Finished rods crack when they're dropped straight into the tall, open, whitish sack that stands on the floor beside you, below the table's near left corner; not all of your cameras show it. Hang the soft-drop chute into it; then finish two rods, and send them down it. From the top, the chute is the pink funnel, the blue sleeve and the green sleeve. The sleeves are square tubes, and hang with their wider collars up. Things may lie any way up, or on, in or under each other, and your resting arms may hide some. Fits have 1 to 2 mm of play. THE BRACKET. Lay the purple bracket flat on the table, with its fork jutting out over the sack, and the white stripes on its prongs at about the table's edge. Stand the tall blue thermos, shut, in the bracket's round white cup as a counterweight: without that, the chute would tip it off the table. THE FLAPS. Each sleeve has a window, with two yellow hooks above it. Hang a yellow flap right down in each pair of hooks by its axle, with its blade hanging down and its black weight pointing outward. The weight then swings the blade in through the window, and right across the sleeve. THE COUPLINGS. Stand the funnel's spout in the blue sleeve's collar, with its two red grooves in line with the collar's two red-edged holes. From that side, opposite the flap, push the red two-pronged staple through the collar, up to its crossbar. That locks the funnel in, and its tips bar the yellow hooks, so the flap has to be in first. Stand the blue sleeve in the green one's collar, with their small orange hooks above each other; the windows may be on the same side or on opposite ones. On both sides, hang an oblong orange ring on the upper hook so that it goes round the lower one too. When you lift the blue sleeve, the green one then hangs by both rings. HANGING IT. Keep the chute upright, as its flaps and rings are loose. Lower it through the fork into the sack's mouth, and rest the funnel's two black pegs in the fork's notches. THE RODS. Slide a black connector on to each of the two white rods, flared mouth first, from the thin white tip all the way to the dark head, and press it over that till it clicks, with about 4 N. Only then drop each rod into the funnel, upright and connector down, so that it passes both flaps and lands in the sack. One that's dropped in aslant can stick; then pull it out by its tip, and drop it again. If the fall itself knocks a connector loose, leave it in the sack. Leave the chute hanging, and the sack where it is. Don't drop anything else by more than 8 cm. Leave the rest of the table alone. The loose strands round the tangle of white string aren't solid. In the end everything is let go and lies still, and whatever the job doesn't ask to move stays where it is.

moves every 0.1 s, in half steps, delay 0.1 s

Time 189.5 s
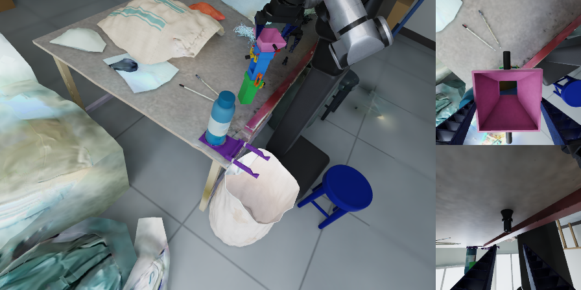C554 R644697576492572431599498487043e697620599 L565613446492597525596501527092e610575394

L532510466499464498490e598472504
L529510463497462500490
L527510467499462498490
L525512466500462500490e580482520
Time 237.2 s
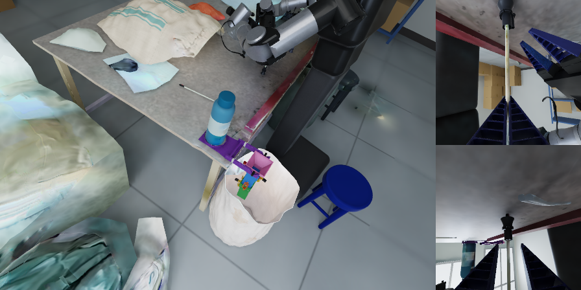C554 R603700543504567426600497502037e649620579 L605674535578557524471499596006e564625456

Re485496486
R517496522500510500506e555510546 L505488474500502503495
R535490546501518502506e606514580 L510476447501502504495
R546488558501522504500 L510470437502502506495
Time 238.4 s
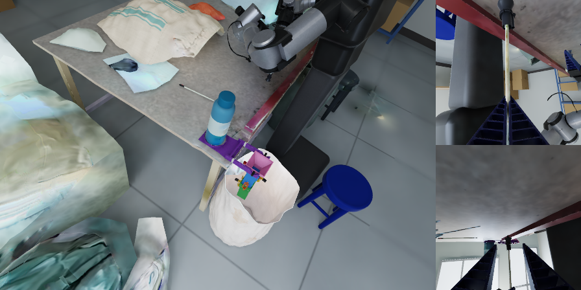C554 R620698562480568430596500473042e687620598 L610666510576562520478497597006e564615433

R530500533501514502500 L506492458
R528502534501514502500 L507494457500506500495
R537502545501518502500 L508494441500510500495
R549506558503522500500 L508494428497510500495
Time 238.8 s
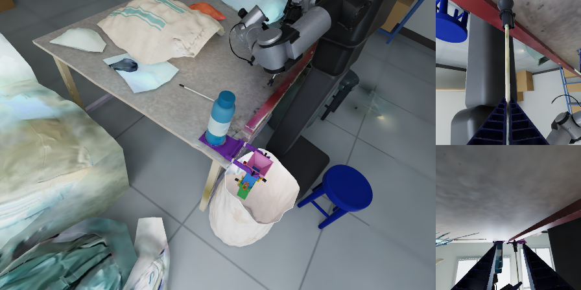C554 R628698571471569433592500461042e699618600 L611665499575564516482496598006e566609425

R527502535501514502500e538500491 L506496455
R529504535503512500500e536502491 L505498454497506500495
R535502546501518502500 L506498438497512500495
R549506558503522500500 L508500428496514501495
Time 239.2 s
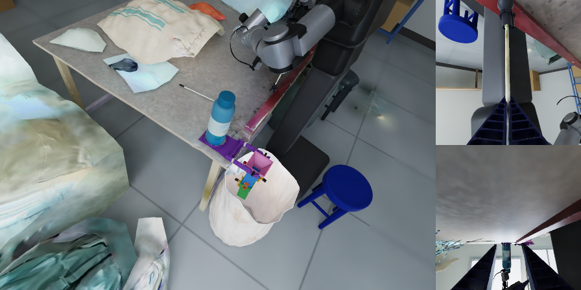C554 R635699579464569438587501451042e708617599 L613665487576564511488498599006e567603419

R529506538503514500500 L505500456497508500495
R532504536502512499500 L505502456496508498495
R541502547503516500500 L505504441498512497495
R553506557503520498500 L507506430496514498495
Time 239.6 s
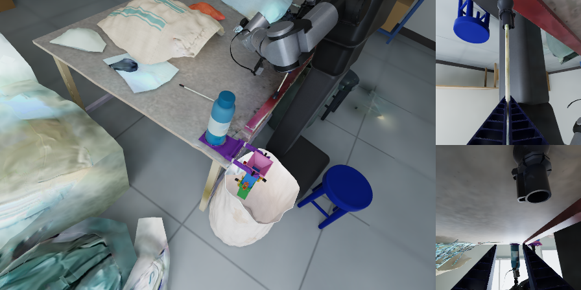C554 R643699588457570443581502441042e714615598 L614665476577563503496499600006e569597416

R532502536502512499500 L503504455496508498495e500474493
R534498535502510499500 L502504453496510498495
R544494545501514502500 L501506439498516497495
R557498555502518499500 L503508428494518495495
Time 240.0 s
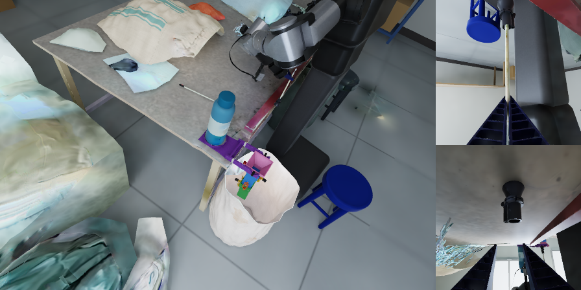C554 R651699596452570448575502433042e719613597 L615666464578562495505501600006e569593414

R535498533500512497500 L501506454495510496495
R537496532500510497500 L498504454498512497495
R547492539500512500500 L496506435498518497495
R560494550500514497500 L496506425495520496495
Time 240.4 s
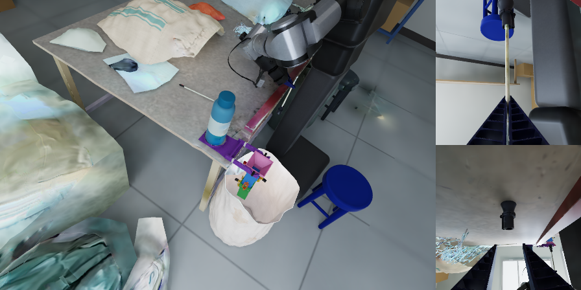C554 R660698604448571452568501427042e722611596 L616668453579560485516503599006e570591413

R537496532500508497500 L496502455496512498495
R511498514 L492500456498512497495
R498498504 L487500437499518496495
R498498504 L486500425498520497495
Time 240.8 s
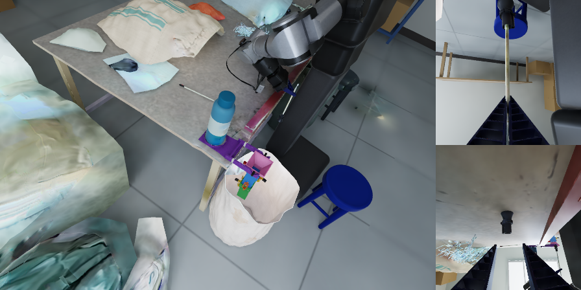C554 R666698609447571455565500424042e723611596 L614668441578557475528503596006e570589412

R498498504 L491500454497512500495e491478504
R498498504 L487496457499514498495e489476508
L478496441502522499495
Re504506495 L475496431499522498495
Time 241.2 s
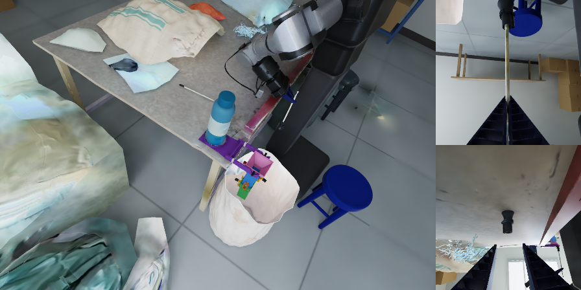C554 R666698609446571455565500424042e723611596 L612668429575556466540503592006e569584413

Re504506495 L487496457499512498495
L483494458500514500495
L474492442502522499495
R503502500 L470490435500524500495
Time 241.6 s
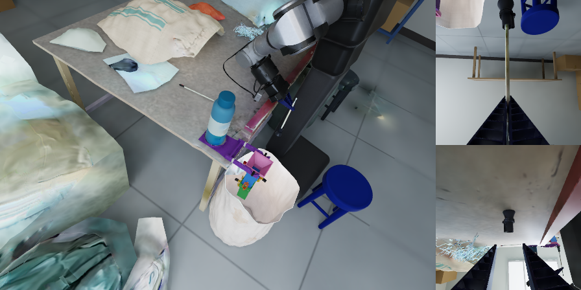C554 R666697609446571455565501424042e723611596 L608668418570556456552502586006e568580413

L483494460500514500495
L483492460500514500495
L471490445502522499495
L467486437500524500495
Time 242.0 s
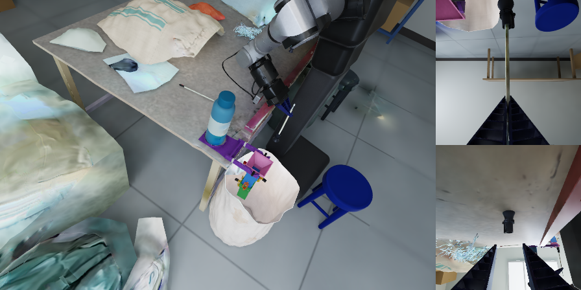C554 R666698609446571455565501424042e723611596 L603666408564557447563501578006e567574414

L468486439501524502495
L466484438503524500495
L468484441502522499495
L467486443500524500495
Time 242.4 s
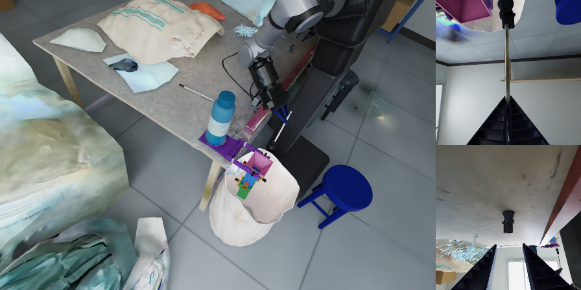C554 R666698609446571455565501424042e723611596 L595664395553558438576500565006e565565419

L465486444501524502495
L470486450501522502495
L480490467500514500495
L486494475500510500495
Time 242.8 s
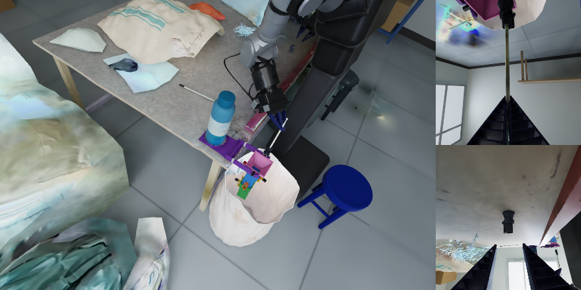C554 R666698609446571455565501424042e723611596 L589662385542559431585500552006e564559423

L481496474500512500495
L483494475500512500495
L486496481501510502495
L488494484500506500495
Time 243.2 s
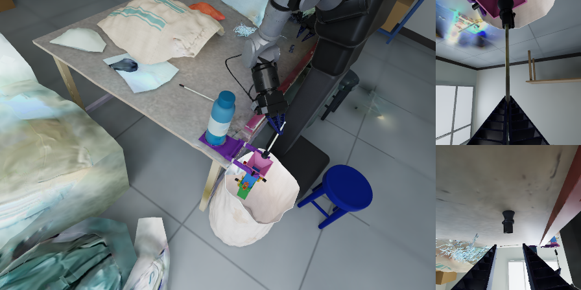C554 R666698609446571455565501424042e723611596 L585661380536560429589500545006e563557425

L490496487500506500495e505496496
L492498489e504496495
L494500495500504500495
L490498493
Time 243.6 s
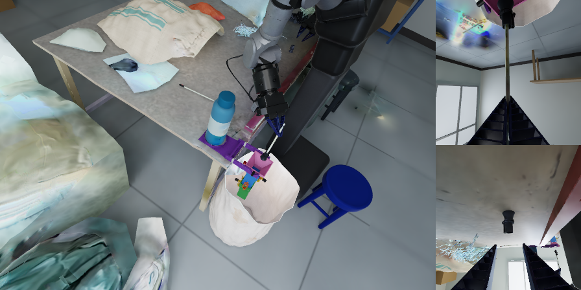C554 R666698609446571455565501424042e723611596 L584661377533560427591500542006e563556425

L491498492502504499495
L493498490501504502495
L495496494
L499496498
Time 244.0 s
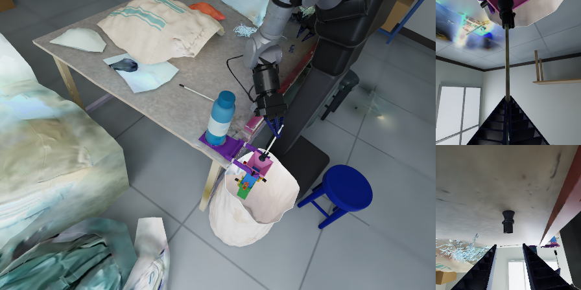C554 R666698609446571455565501424042e723611596 L582661376531561427592500539006e563555426

hold
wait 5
L499524498
L499548498500500497495
L498554501
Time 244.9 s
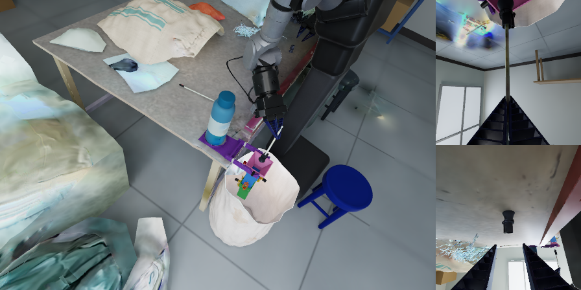C554 R666698609446571455565501424042e723611596 L582663375531560427592500539006e564559423

L496550501
L494552502
L495552504
L495550504
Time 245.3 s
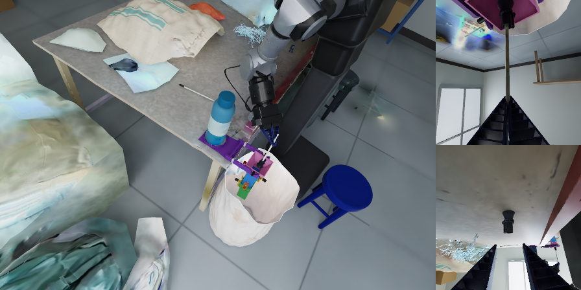C554 R666698609446571455565501424042e723611596 L583674375532560427592499539006e568571414

L495550504
L496528501498500501535
L496508501498500501535
L496502501501500502525
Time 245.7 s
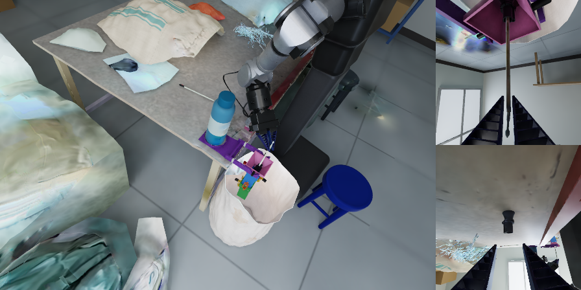C554 R666698609446571455565501424042e723611596 L582681375532560427592499539024e571581411

L498502501501500502506
hold
hold
hold
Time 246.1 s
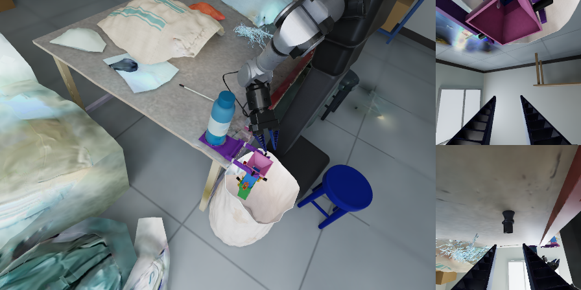C554 R666698609446571455565501424042e723611596 L582681375532560427592500539039e571581411

hold
hold
L493480518
L487458532
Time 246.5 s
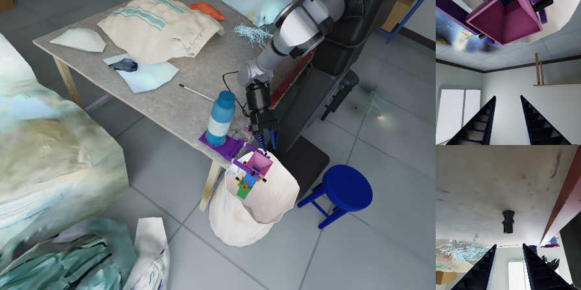C554 R666698609446571455565501424042e723611596 L582681376532561427592500540039e570580411

L479450539
L480450540
L487472525
L494492509
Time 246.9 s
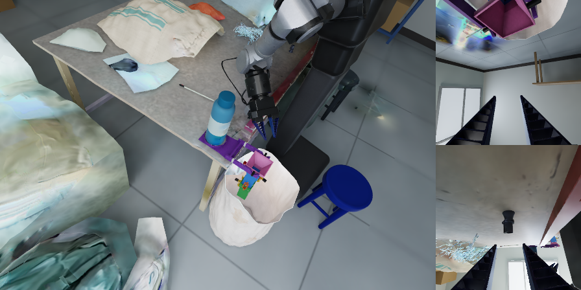C554 R666698609446571455565501424042e723611596 L579672383532561427592500539039e567572415

hold
hold
hold
hold
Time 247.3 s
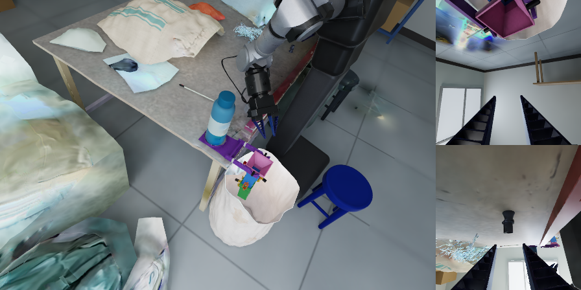C554 R666698609446571455565501424042e723611596 L579671384531561427592500539039e567572415

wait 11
L500524520504498509492
L500546540509496518492
L501556552513496520495
L499534531508498511500
L499536531508498511500
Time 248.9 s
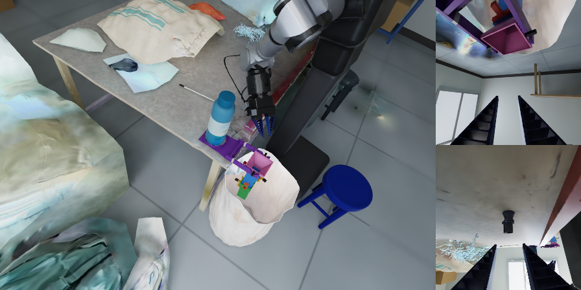C554 R666698609446571455565501424042e723611596 L579679391526568431590508542032e568577413

L494550542512496519500
L497556550512496519500
L497536532508498511500
L497532535508498511500
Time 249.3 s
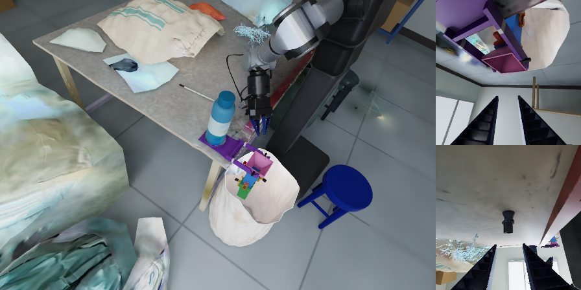C554 R666698609446571455565501424042e723611596 L578688398519575436588516545032e570583412

L488540547512496519500
L489548558516496518500
L492532539510498510500
L487524540510498510500
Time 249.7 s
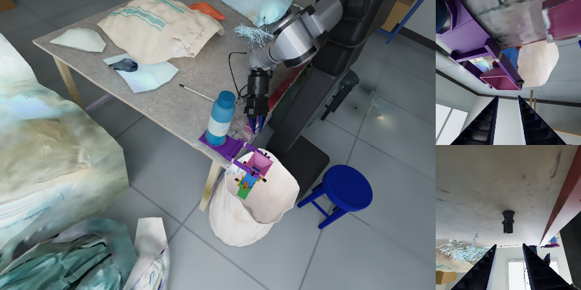C554 R666698609446571455565501424042e723611596 L575696408512581443584522549032e571589411

L476526551513496518500
L471528565518496517500
L483518543513498510500
L477512543513496510500
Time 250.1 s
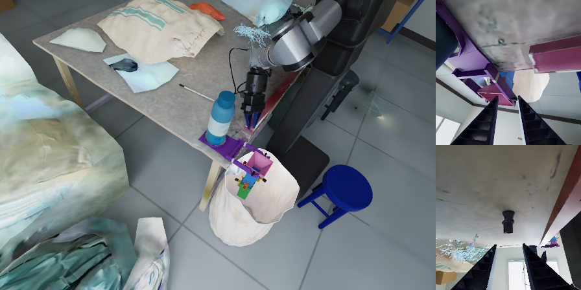C554 R666698609446571455565501424042e723611596 L571701417504587451581526553032e572593411

L469510556515494514500
L461510567519494516500
L475508544513496510500
L473502541513496510500
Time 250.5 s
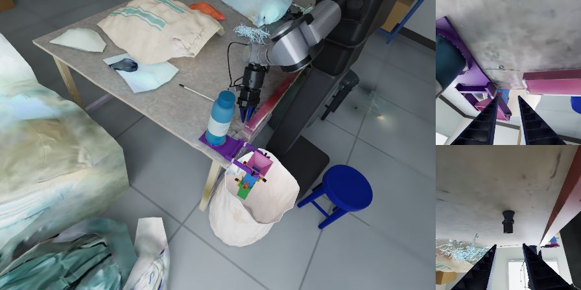C554 R666698609446571455565501424042e723611596 L565702428498592460576527559032e572594412

L464498552517494512500
L454496562519494516500
L472498536513498510500
L472498536514496509500
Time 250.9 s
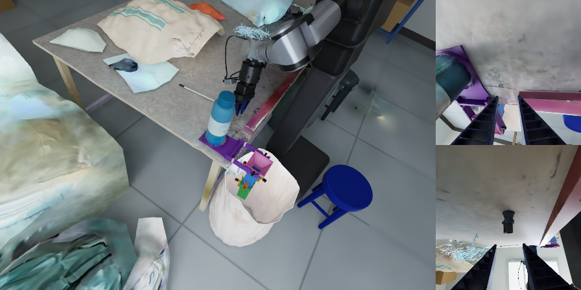C554 R666698609446571455565501424042e723611596 L558702438491595470571527565032e571594412

L462494546517492512500
L454492555518492514500
L452492556521494514500
L452494556522492516500
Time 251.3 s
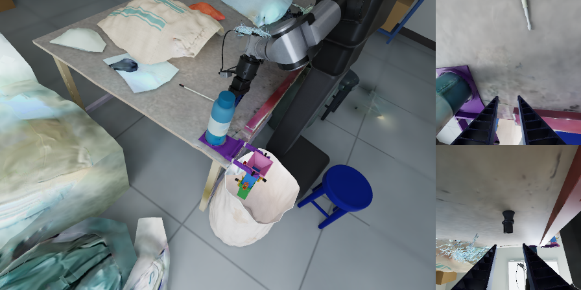C554 R666698609446571455565501424042e723611596 L551701448484597481565524572032e571594412

L457494545518492514500
L456496548520492513500
L450496550522492516500
L455498544521492514500
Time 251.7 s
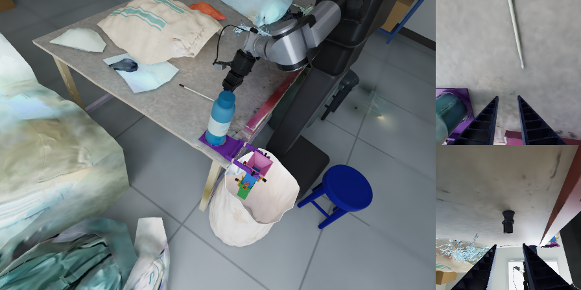C554 R666698609446571455565501424042e723611596 L541700459474597495559520579032e571595412

L457502540520492513500
L450504543522490516500
L458504534518492514500
L461506527517492512500
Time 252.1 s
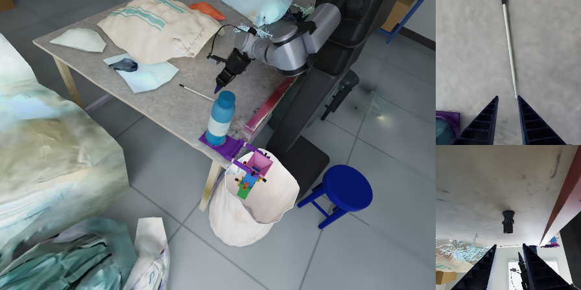C554 R666698609446571455565501424042e723611596 L531700468464593508552513584032e573599412

L459508526520492513500
L463510521517494512500
L479508509510496507500
L482508506509496506500
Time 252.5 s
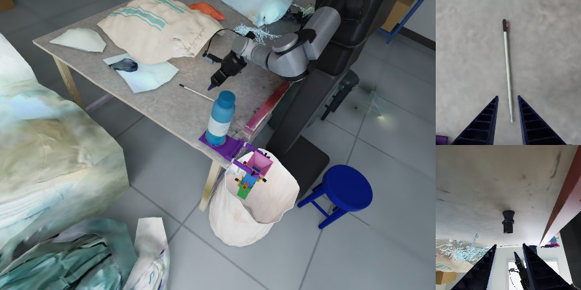C554 R666698609446571455565501424042e723611596 L523701474455588518548507588032e576604412

L479510506509496508500
L482510503508496507500
L487510502508496504500
L487506502505498504500
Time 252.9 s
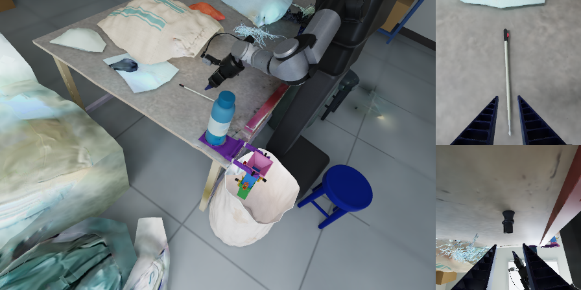C554 R666698609446571455565501424042e723611596 L519702476451584522545503589032e578607412

L490506500504498502500
L491506502505498504500
L490504503504498505500
L493506500504498502500
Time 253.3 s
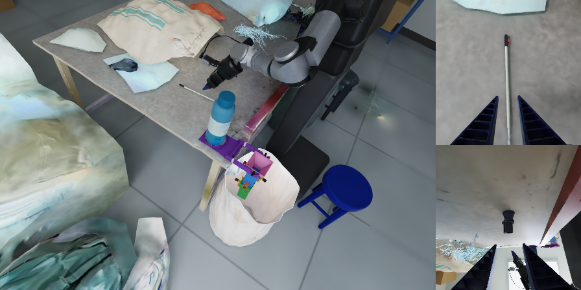C554 R666698609446571455565501424042e723611596 L517703477449582524544501590032e580609412

L493504500
L494502499
hold
hold
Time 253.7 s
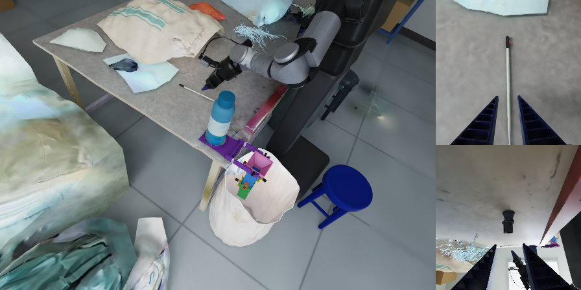C554 R666698609446571455565501424042e723612596 L516704477448582525543500590032e580611412

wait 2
R485520486 L484524509501500502500
R469540473500502503500 L468548517
R466542468 L464552515
R479530479 L470536510
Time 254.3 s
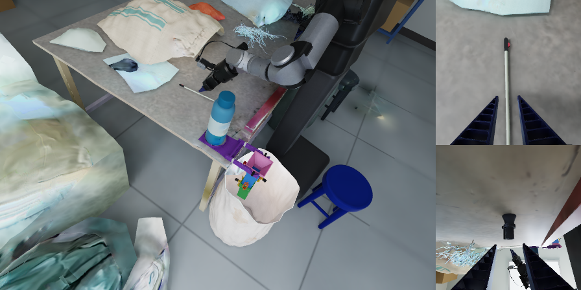C554 R662703606445571455564501423042e722615595 L512710479447581526544500590032e579615416

R483520488 L477526510
R484516489 L486518505
R484516489 L496510501
R491510494 L500508500
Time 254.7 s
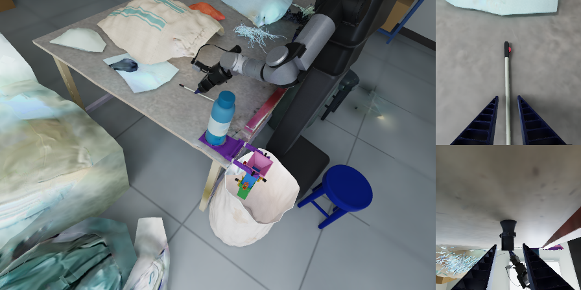C554 R658707603445571455564501423042e720618593 L508715481447581526543500590032e577619421

R497504500 L498508501
R501502502500502500460 L498506501500500500468
R500500500501500502460 L500502500500500500468
R498500501501500502473 L500502500500500500483
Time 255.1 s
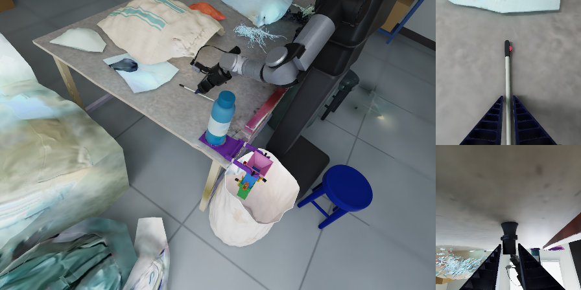C554 R658708602445570455564501423025e720619593 L508716481447581526543500590012e577620421

R500500503502500499478 L500502500500500500495
R500500503502500499478 L500500500500500500495
R501500502500500500478 L500500500500500500495
R502488499 L500488500
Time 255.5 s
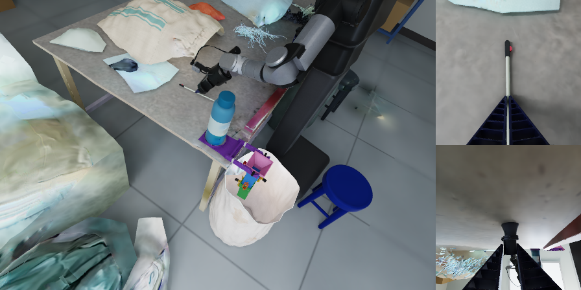C554 R658708602445571456564502423022e720618593 L508716481447581526543500590006e577620421

R499476498 L502476499
R500470503 L500470497
R498470501 L500472497
R500482500 L500484497
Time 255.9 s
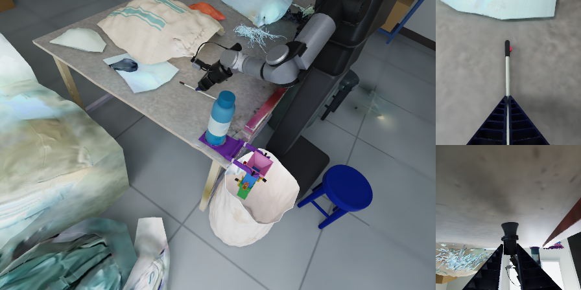C554 R658704602445571456564501423022e723616593 L508711481447581526543499590006e577617420

R500494500 L500494497
L502500496
hold
L499500496
L499500496
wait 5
R488480481498494501490 L521490511498498491495
R477458463497488500490 L543478523496494481495
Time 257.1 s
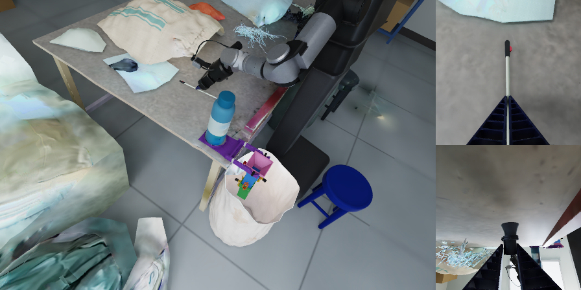C554 R657701602445571455564501423022e724614594 L509710481448582525542499591006e576616419

R473450455497484502490 L545470536497496480495
R475454451497484502490 L547476539499498478495
R474458449497486500490 L553482537497498477495
R471458449497486500490 L553482537496498478495
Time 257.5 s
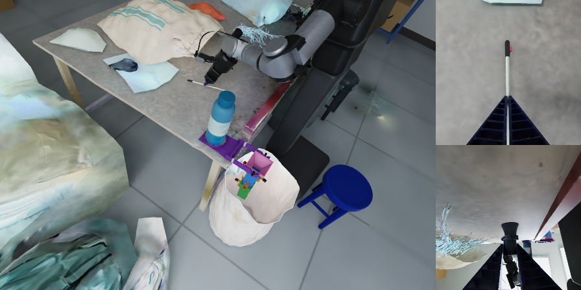C554 R652692593449569449571500430022e727608595 L519706486462590520538495592006e572613421

R470456450498484501490 L553482537497496480495
R469454453500484500490 L555484539497496480495
R471454455500486500490 L557486539496496478495
R472454453500486500490 L559486541497496477495
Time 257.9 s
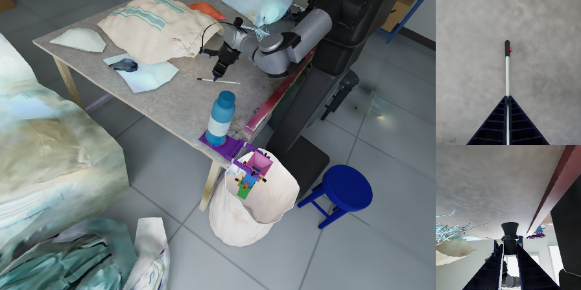C554 R645682583455569443577499437022e727604598 L531703492477596516533493594006e568613425

R472454453500486500490 L559486541497496477495
R471452455500484500490e487496510 L559488538497496480495
R471454455500484500490e484500509 L559488538499496478495
R468450454501486502490 L562488538497496477495
